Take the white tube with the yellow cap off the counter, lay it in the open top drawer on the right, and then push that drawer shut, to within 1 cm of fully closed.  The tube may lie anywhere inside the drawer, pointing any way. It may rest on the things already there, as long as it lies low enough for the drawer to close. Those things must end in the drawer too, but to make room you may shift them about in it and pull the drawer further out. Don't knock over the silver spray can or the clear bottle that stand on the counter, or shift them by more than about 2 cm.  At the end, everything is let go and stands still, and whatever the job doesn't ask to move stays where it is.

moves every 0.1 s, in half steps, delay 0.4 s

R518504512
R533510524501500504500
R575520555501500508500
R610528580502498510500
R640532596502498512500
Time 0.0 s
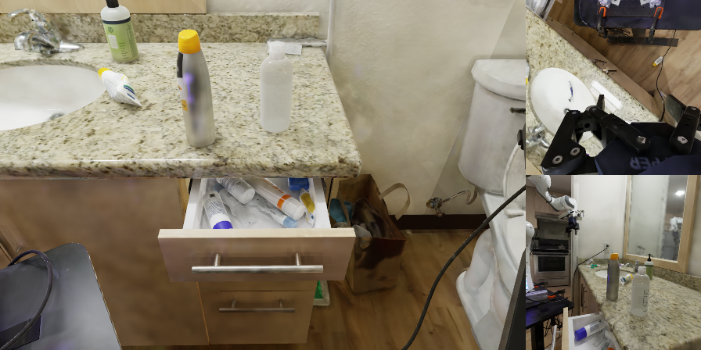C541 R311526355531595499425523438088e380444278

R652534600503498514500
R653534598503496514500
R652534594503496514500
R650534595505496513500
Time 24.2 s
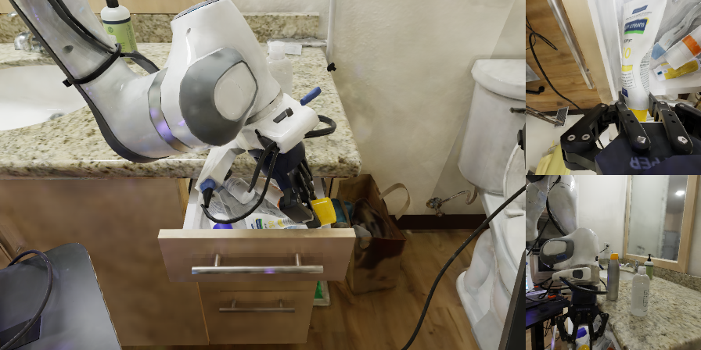C541 R524610352545589492514502599035e424473328

R486504458503496501490
R475506484498494505490
R465508509494490511490
R454512526489488517490
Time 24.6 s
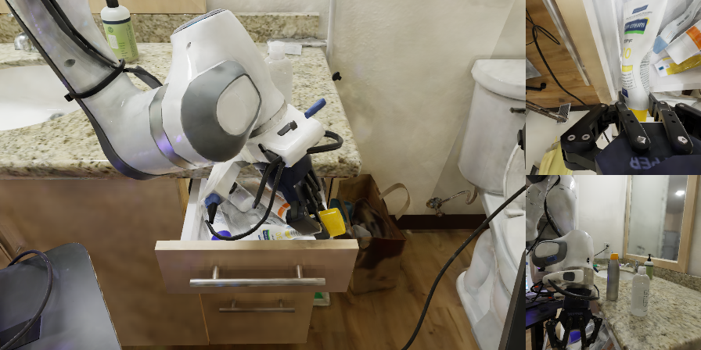C541 R527610347548588491515502599035e424474330

R449514535484488521490
R452516531487488527490
R457520521491488531490
R464524512495488538490
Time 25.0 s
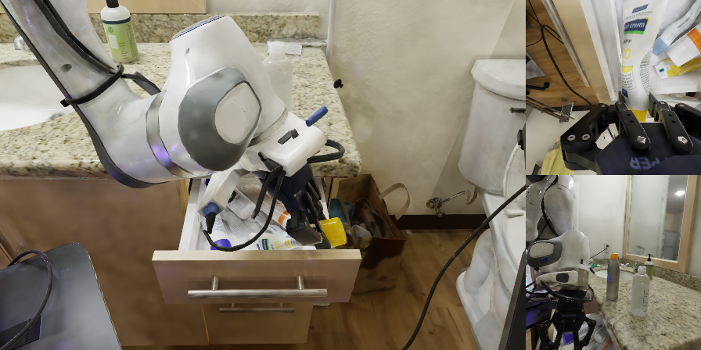C541 R526611343546588489514505599035e425474329

R467528504498490544490
R469540503501492547490
R470550505502494551490
R472556504503494546490
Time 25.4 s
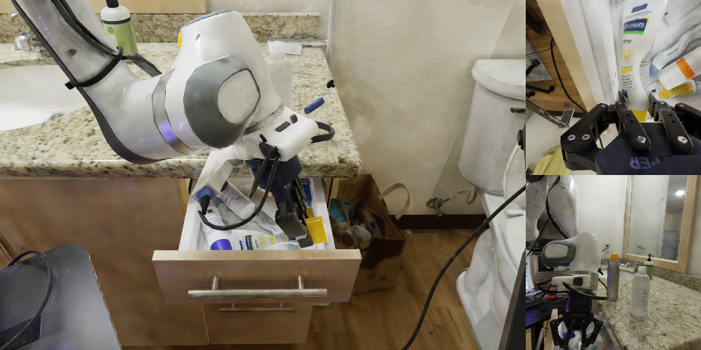C541 R521614347538591483510515598035e426473327

R472560506504494539490
R475560507504496526490
R476560509505496518490
R476560509505496513514
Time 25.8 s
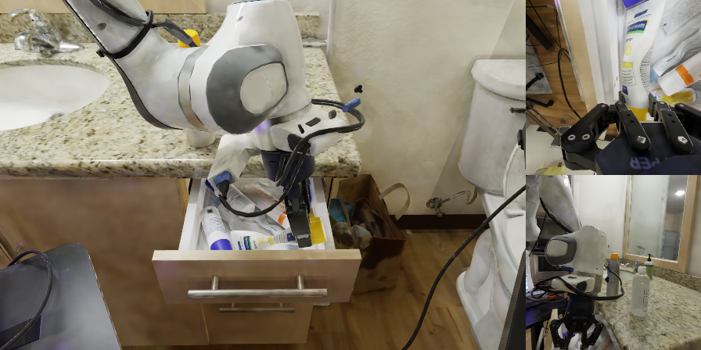C541 R519615346518596481504519598034e433472318

R476560509505496513514
R476560509504496511514
R481554512506496510508
R492530507504496505500
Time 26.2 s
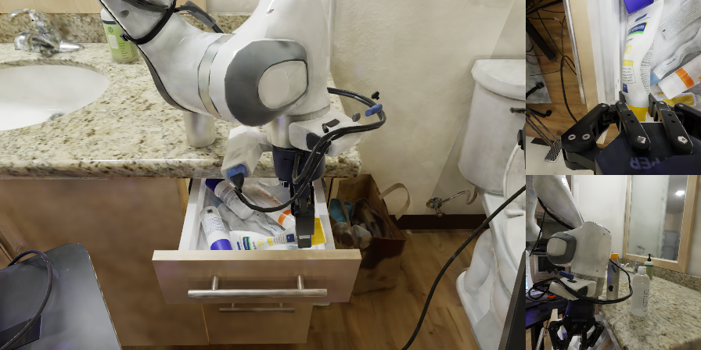C541 R519615346509598481502519598034e437473315

R500500500500500500500
R500500500
hold
hold
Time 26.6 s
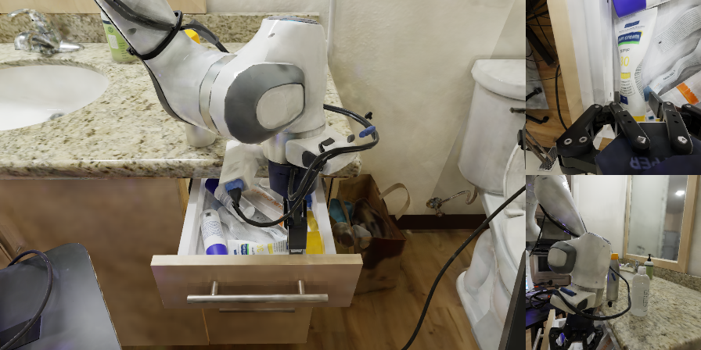C541 R516621346505598480501520598047e439476317

hold
hold
R496482501503500501500
R497464503504498500500
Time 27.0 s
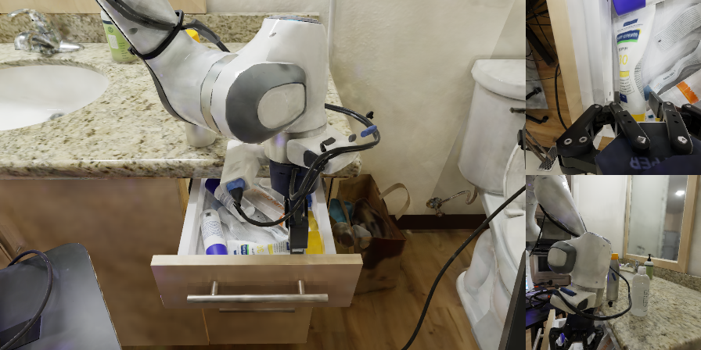C541 R516621346505598481501519598047e439476316

R493432505510498503500
R489402504514498503500
R480376493519498505500
R466360479523498508500
R457374472520498507500
R454394470517496506500
R458426480510496505500
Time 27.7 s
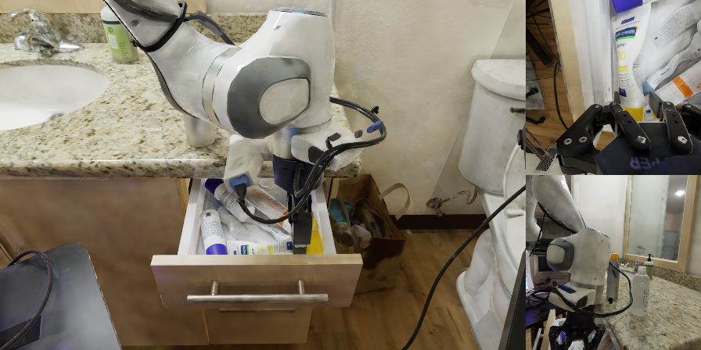C541 R518618347504599484500516599047e439474314

R462450489505498502500
R468466495
R471472498
R476470499
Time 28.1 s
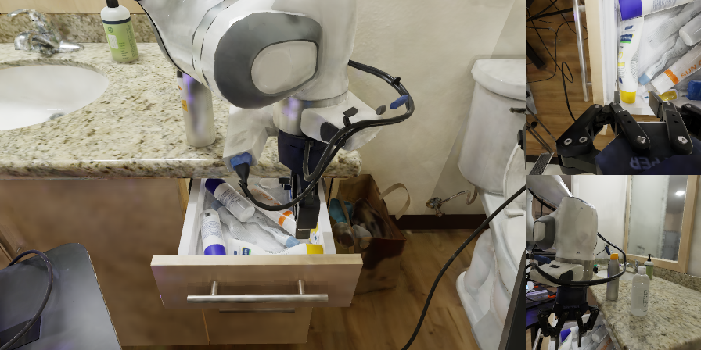C541 R517604344501600493500507600047e435466306

R480468499
R484468498
R489472498
R493482498
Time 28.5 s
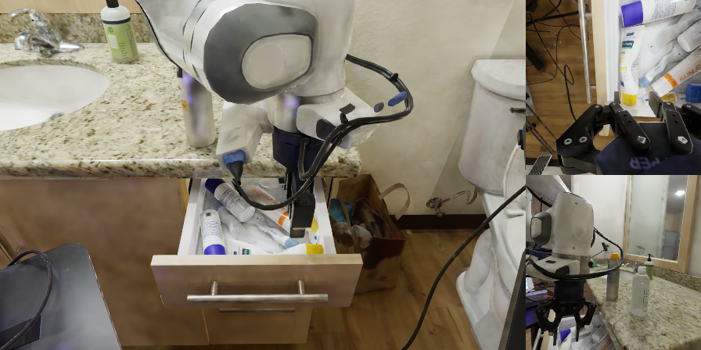C541 R514603343499600494499506600047e433464304

R496492500
hold
R501506502
R503506503
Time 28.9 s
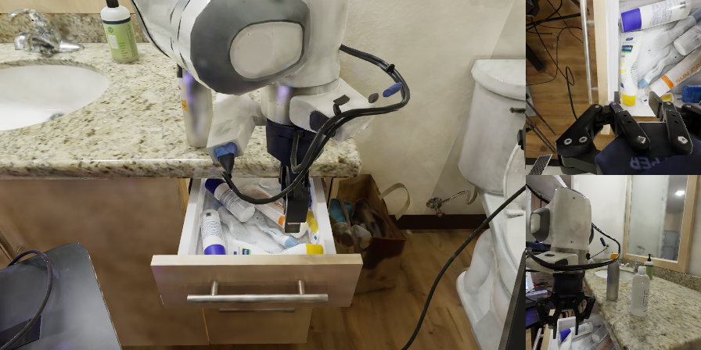C541 R513599343500600495499505600047e430462303

R505506502
R505506502
R505506502
R505506502
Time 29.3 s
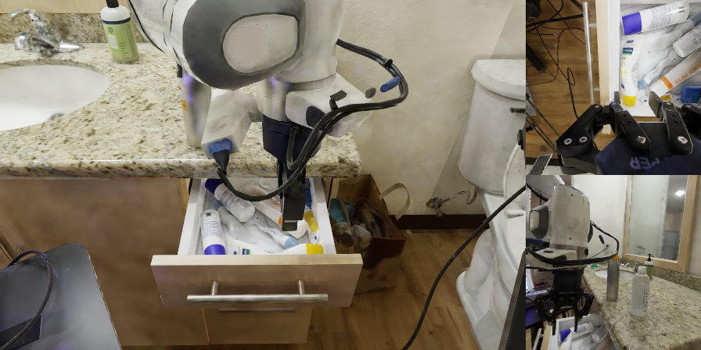C541 R512598343500600495499505600047e429460302

R505506502
R507504502
R507502502
R508500503
R507500502
R504500500
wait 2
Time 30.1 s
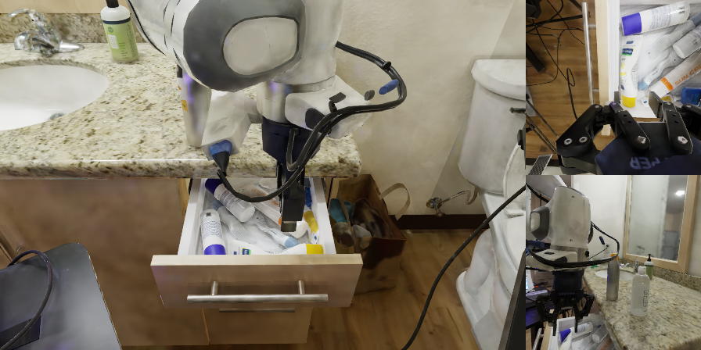C541 R511599343500600495499505600047e429461303

hold
hold
hold
R499498481502500499540
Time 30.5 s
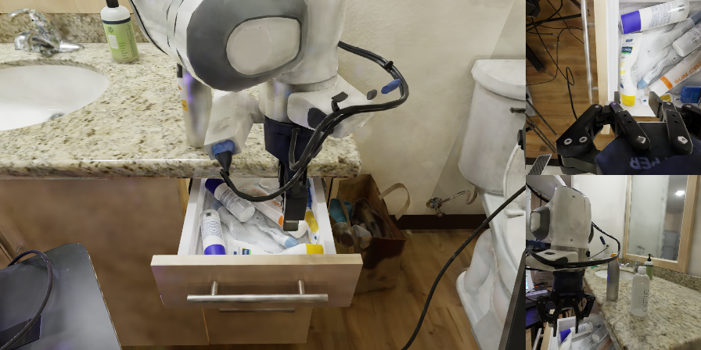C541 R512599343500600495499505600047e430461303

R496498461504500500540
R490496412506498500538
R483494367511498500528
R477490333514500497519
R471482318514500497509
R465490338513500495500
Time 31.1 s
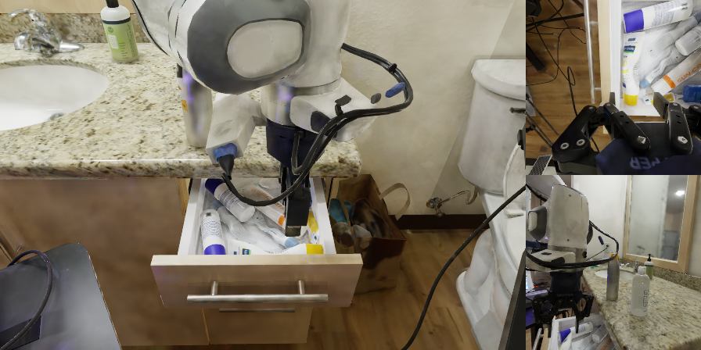C541 R513599342500600495499505600060e430461303

R464502362513498495500
R467534403511498496500
R472564434509498495500
R479598467509498495500
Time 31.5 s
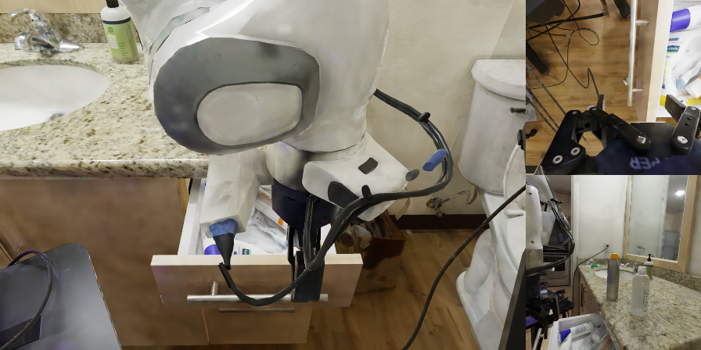C541 R513600317498600500500500600088e429458294

R486628491507498495500
R492622507506498498500
R498606518
R507566540505500496500
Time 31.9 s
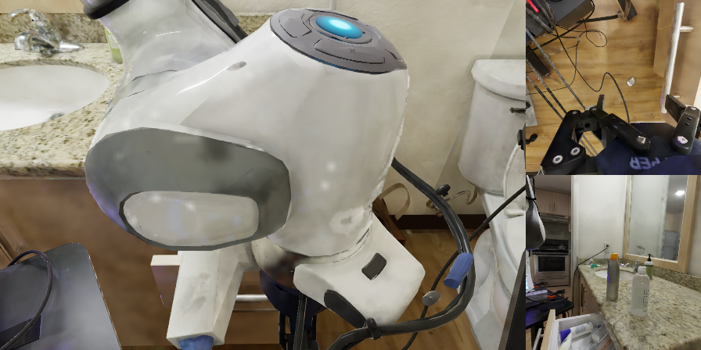C541 R509605300498600506500494600088e430458288

R512534560505500496500
R511512586509500495500
R510502605509502495500
R508500621511504496500
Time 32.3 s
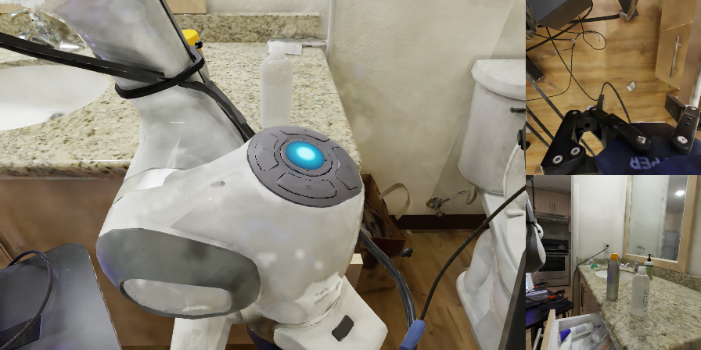C541 R506623300498600507499493600088e440465289

R506500639513504495500
R507502645513504495500
R506502643513504495500
R507504635511506496500
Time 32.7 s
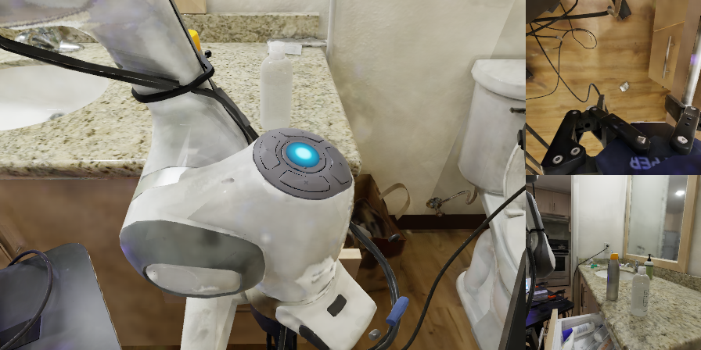C541 R507626311498599510498490599088e443469291

R506506628512506498500
R507504613512506498500
R507502613511504496500
R506500611509504496500
